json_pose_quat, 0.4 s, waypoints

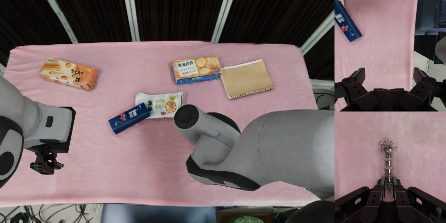R 410 -171 27, 4 -32 -95, -99 -11 0, 11. L 317 253 296, -3 0 -100, -100 -2 3, 85. Camera 195 -22 856, 38 1 -92, 2 -100 0
{"right": {"position": [0.410, -0.171, 0.027], "rotation": [0.108, 0.736, -0.657, 0.121], "gripper": 0.011}, "left": {"position": [0.317, 0.253, 0.296], "rotation": [0.013, 0.714, -0.700, -0.011], "gripper": 0.085}}

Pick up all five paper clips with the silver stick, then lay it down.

{"right": {"rotation": [0.109, 0.737, -0.656, 0.121], "gripper": 0.023}}
